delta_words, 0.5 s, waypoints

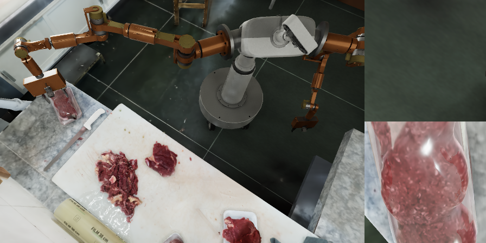R -643 1045 559, 10 97 -24, -92 0 -38, 84. L 898 1661 606, 0 97 -23, -100 -1 -3, 84. Base. Head -47 40. Camera 1141, 0 93 38, 100 0 0

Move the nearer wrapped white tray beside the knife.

R left 1 up 29 away 2 tipaway 0 L right 0 close 1 B500500500
